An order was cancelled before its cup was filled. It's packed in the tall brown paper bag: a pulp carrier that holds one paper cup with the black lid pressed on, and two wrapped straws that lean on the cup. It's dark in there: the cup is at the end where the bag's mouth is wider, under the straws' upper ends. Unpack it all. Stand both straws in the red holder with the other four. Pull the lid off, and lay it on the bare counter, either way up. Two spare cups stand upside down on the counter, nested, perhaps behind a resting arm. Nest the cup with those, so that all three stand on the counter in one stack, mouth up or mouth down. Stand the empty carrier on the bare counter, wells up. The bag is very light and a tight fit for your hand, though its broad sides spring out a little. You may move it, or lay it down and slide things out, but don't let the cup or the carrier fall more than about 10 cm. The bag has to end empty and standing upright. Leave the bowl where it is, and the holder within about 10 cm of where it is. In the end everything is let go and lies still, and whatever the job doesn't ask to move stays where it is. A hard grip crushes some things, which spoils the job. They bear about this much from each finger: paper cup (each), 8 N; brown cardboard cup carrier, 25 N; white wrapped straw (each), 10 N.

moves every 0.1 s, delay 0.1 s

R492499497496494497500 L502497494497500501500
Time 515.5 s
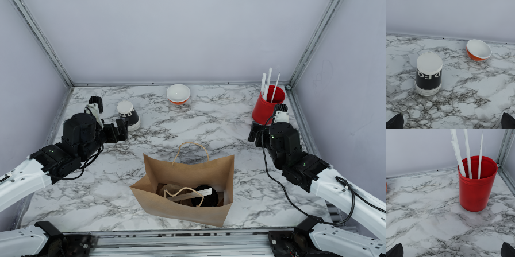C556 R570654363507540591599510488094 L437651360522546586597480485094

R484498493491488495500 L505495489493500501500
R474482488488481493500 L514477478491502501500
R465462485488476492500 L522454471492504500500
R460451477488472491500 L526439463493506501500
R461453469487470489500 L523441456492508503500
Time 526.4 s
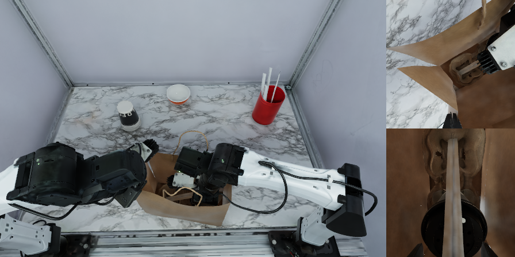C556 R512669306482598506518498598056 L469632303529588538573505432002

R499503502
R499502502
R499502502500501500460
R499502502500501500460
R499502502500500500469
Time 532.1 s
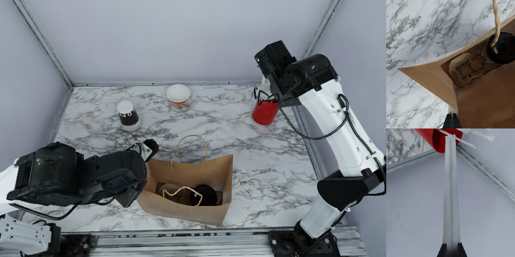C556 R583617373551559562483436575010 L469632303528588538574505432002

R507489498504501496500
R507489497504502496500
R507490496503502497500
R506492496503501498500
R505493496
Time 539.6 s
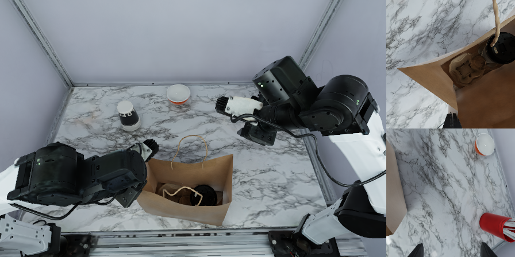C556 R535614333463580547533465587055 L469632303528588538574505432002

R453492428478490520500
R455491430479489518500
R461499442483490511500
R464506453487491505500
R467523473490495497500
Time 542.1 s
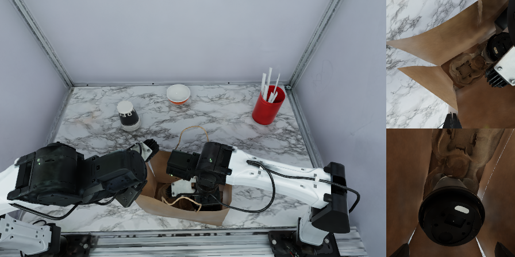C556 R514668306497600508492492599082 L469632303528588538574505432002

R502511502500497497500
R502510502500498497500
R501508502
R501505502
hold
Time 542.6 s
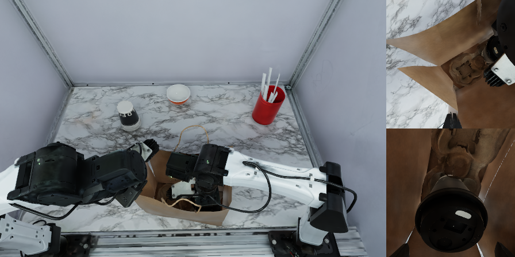C556 R515671306499600508489492599082 L469632303528588538574505432002

hold
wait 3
R497501502501500502500
R493502504501500504500
R494507504501500503500
R496510504
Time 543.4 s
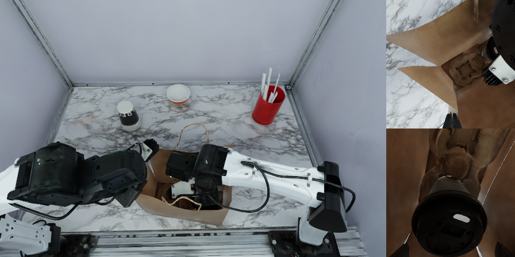C556 R514672307499600508489492599082 L469632303528588538574505432002

R499512502
R501512500500500500500
R501507500
R501502500
hold
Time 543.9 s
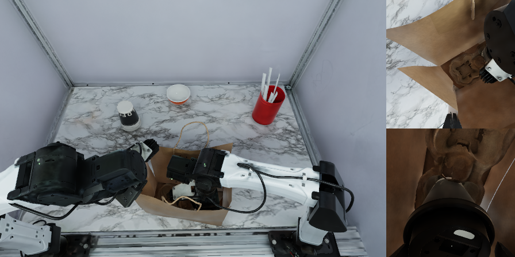C556 R515677307500600508489492599082 L469632303528588538574505433002

hold
R499501501500500501495
R498503501501500501495
R499504501
R500505501
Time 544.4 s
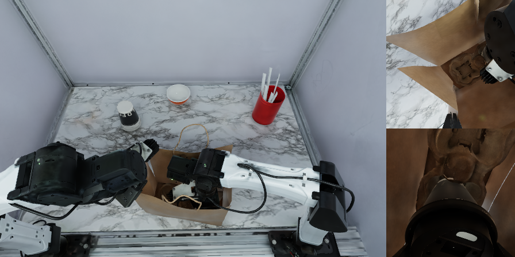C556 R515677306499600507488493599078 L469632303528588538574505433002

R501504501501501500495
R500504502501501500495
R500504502501501500494
R500504502501501499494
R501504502501501499494
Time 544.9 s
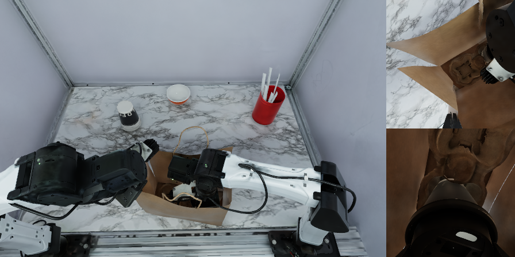C556 R515677306498600507489493599073 L469632303528588538574505433002

R501504502501501499495
R501504502501501499507
R501504502
R501504502
R501504502
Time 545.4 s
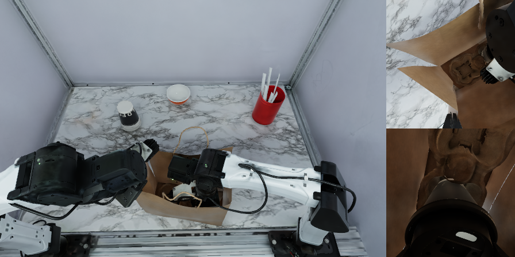C556 R515677306498600507489493599072 L469632303528588538574505433002

R501504502
R501504502
R501504502
R501504502
R501504502
R502500501501503499500
R503496500501505499500
R502486499501508501500
R501477498501511502500
R500465494500515505500
R499453491499518507500
R497444488498519510500
R497438485497520512500
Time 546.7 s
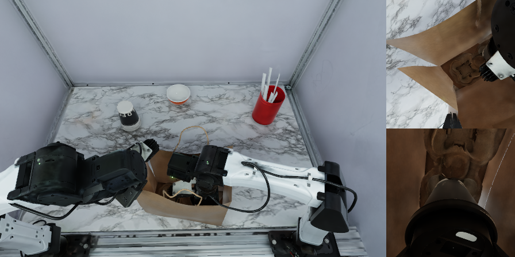C556 R515672306498600507500493600072 L469632303528588538574505433002

R497433483497516515500
R497431481497512517500
R499429481497507520500
R500428482498504522500
R501427483499502525500
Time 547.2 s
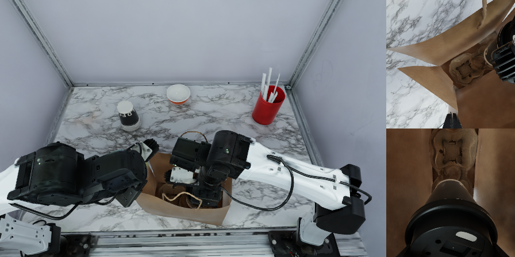C556 R512652305484598508516494599072 L469632303528588538574505433002

R500425485500501527500
R497419487502500533500
R494414488502499538500
R494408488504498544500
R494401491505498549500
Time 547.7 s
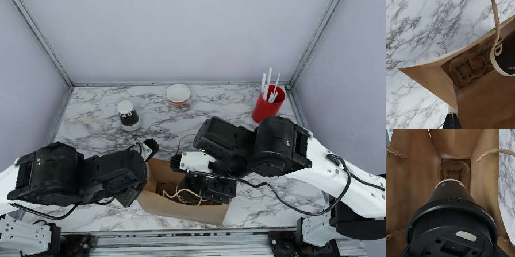C556 R512629302456589512517496598072 L469632303528588538574505433002

R499409492505499546500
R505421492504499541500
R505447492502499528500
R502465493500499519500
R497477493499498513500
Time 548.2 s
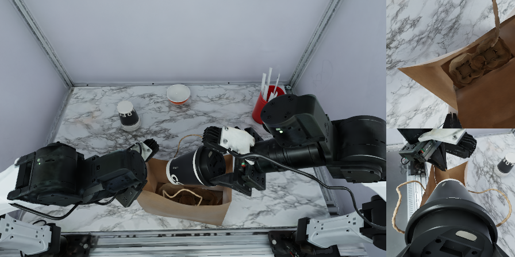C556 R515605302424562518520496598072 L469632303528588538574505433002

R495484493498498510500
R496484493499498509500
R497480492499497510500
R498479492499497510500
R498480492499497509500
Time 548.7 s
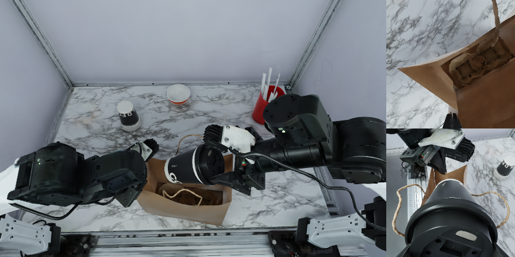C556 R514605303423561518521497598072 L469632303528588538574505433002

R499482492499498508500
R500486494500499506500
R500490497500499504500
R499494499
R499497500
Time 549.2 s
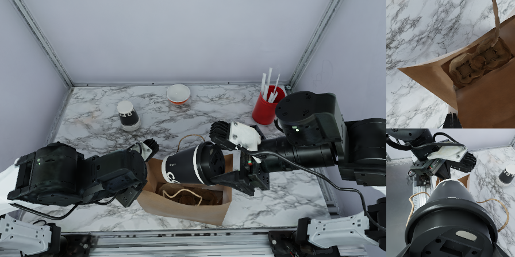C556 R514601301418555516519500598072 L469632303528588538574505433002

hold
hold
R499503501
R499504501
R499504501
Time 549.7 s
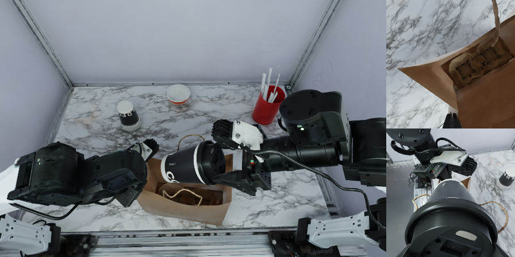C556 R514599300417554516519500598072 L469632303528588538574505433002

R499504502
R499504501
R500503501
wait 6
R502498505500502501500 L499501499499500500517
R504494510499504504500 L499501499499500500517
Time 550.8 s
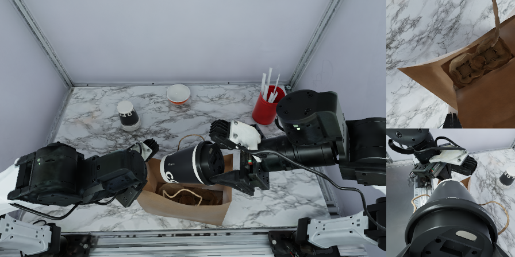C556 R514600301418554516519500598072 L469632303528588538574505433002

R511487523500509507500 L500501499499500500514
R517480533501513510500 L499494499
R519469540503515516500 L500478498501500491500
R518460541506514520500 L501466498502499486500
R513455541509513523500 L506451503501494475500
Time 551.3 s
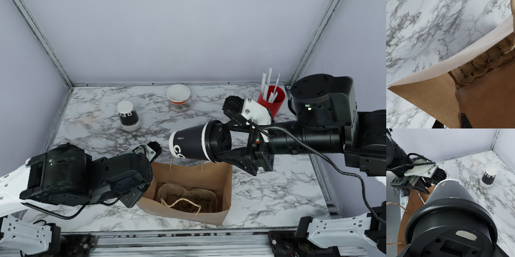C556 R519596313418549530534500594072 L469635303525589537573508433017

R509452542512511525500 L510437506500488464500
R504455540514508526500 L505435515499481457500
R502456539516507526500 L500437523497476453500
R497462532517503525500 L500442528495475451500
R495464526518500524500 L503449529494476452500
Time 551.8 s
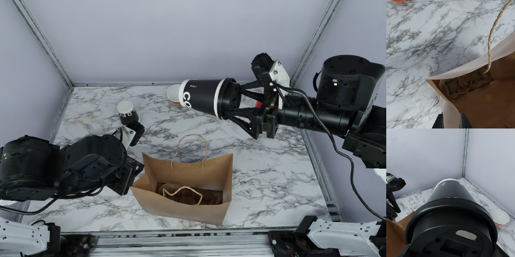C556 R524585332416524549550500586072 L469621308545577545583483447017

R492471519518497522500 L513452529493479451500
R491476514517495521500 L520451529494481450500
R489490507515492518500 L524450529494484448500
R488502501512490516500 L526446527494486446500
R489521499507490511500 L527442526495489445540
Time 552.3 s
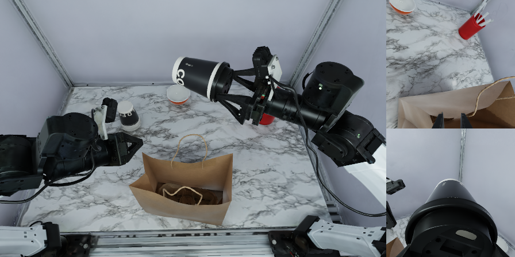C556 R520586341413502549549498587072 L471615319561556556577442474017

R490535498502491507500 L527439524495492444540
R494533498499493504500 L526439522495495445540
R498526498498496502500 L525440519495498445536
R501506496501497503500 L523442514495501447530
R502496495502498504500 L522446510495503449513
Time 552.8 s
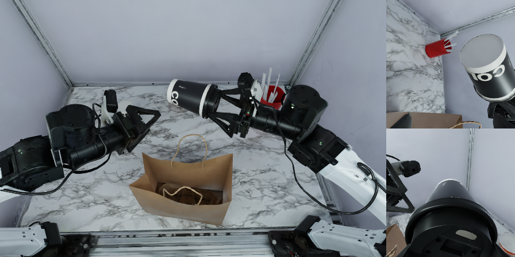C556 R516603343410503543543502590072 L480609330573527562542410490085

R502491495503498504500 L518459507496505458500
R502492495502499503500 L516471505496505466500
R502493496502499503500 L512482504497505477500
R502494496 L509488502499504484500
R502495496 L505484500501503488500
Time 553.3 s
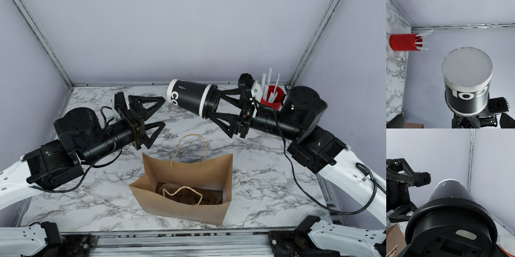C556 R516602343409501542542502591072 L487607334579507561509400499091

R501497497 L503481498503503490500
L502479498503503491500
L501480498503503492500
R500502501 L501482498503502493500
R500502501 L501482498503502493500
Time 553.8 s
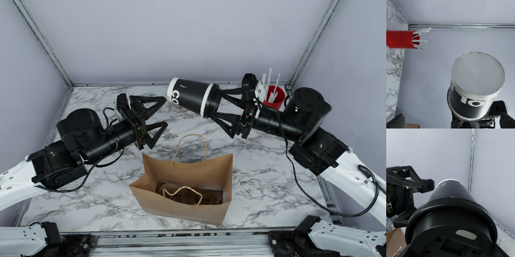C556 R516600342409498541541501591072 L487606334580504560505400500091

R500502501 L501484498503502494500
R500502501 L501487498503502496500
R500502501 L500491499502501497500
R500502501 L500495499
R499502501 L500497499
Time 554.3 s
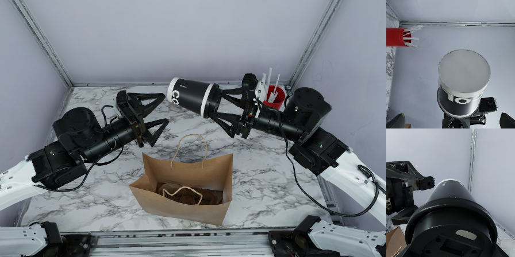C556 R516601342409498541541501591072 L488603334581499559500400498091

R499502501
R499502501
R499502501
R499502500
R499502501
R499502501
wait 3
L504498502500500501500
L509497505501500502500
L519492511
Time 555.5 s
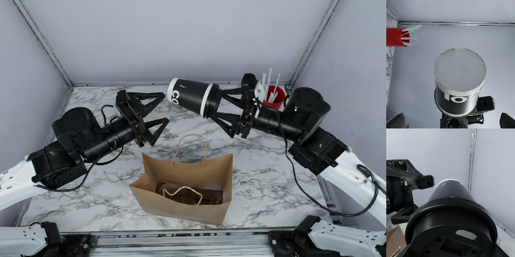C556 R516601342409498541541501591072 L488602334581498559499400497091

L528489515
L531492518
L531497518501501503500
L526502517501500503500
L525501515501500503500
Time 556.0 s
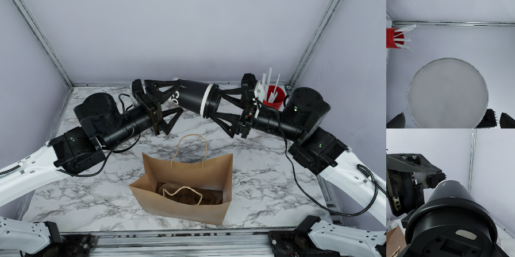C556 R516601342409498541541501591072 L498600341581498559500400497091

L518500510
L513498507
L507498503
L504497501
L502498500
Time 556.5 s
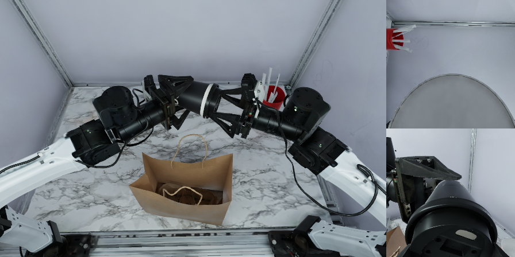C556 R516601342409498541541501591072 L504600345581499559500400498091

L502499499
L502500499501501502469
L502500499501501502469
L502500500501500502481
L502498499
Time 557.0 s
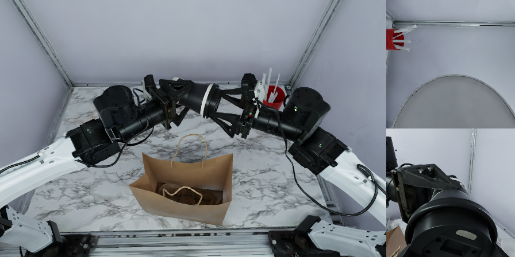C556 R516601342409498541541501591072 L504600345581500559501400498063

L501499499
L501499500
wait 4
R502500497499499500500
R503501495499498499500
R508501492
R512501488499497500500
R517500484500497500500 L499497500
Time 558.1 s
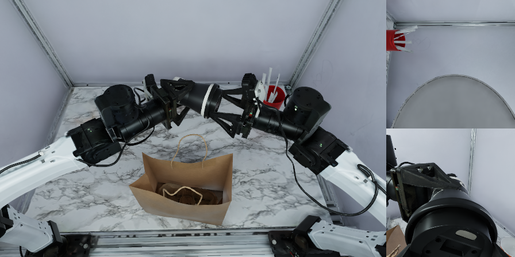C556 R517602342409499541541502591072 L504601345581501559503400497063

R521499482500497500500 L498496500
R524497485500499500500 L495495503
R526496487501501501500 L493494506
R520496490 L493495505
R513499492501501500500 L496495501
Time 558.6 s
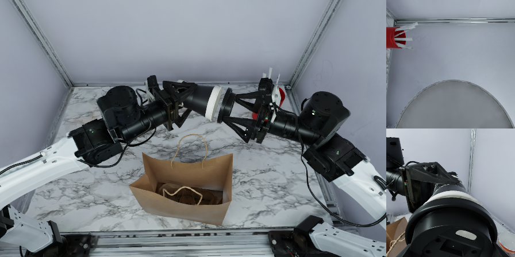C556 R525601338409499541541502591072 L505601345582501558503400497063

R506500496 L498496499
R503502498 L499496498
R502501498 L499496498
R502500497 L499496498
R502499497 L499497498
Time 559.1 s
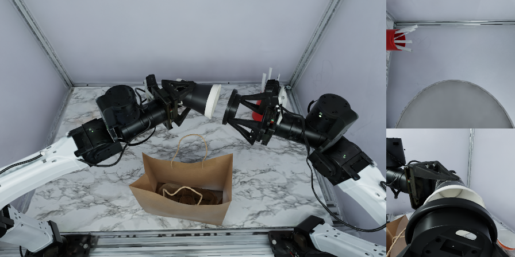C556 R528601338409499542542502591072 L505601346581501559503400497063

R502499497 L499497498
R501499498 L499497498
R501499498 L499497498
L499497498
L499497498
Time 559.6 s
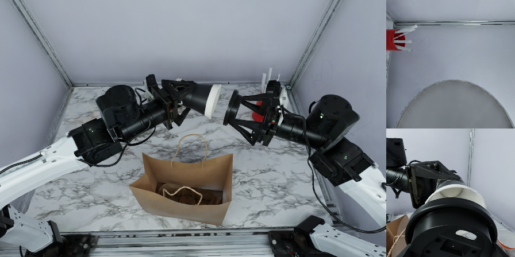C556 R528601337409499542542502591072 L505601346581500559503400497063

L499498498
hold
hold
hold
L501502500
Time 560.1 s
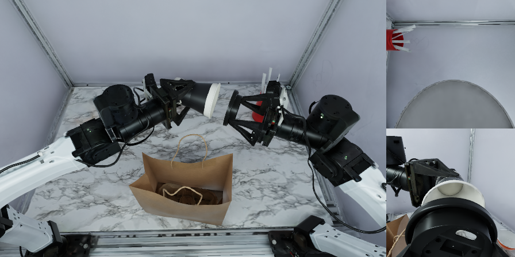C556 R528601337409499542542502591072 L504600345581499559502400496063

L501502500
L501502500
L501502500
L501502500
L501502500
L501502500
L501502500
L501502500
L501502500
L501502500
R502510512494505497500 L495508507508499509500
R505522523488510494500 L490514513516498517500
R506540536479515488500 L477525528521494527500
R507553547473519484500 L465536541523491534500
R506561548469519480500 L456547548521490539500
R506567544468518477500 L452556549519490543500
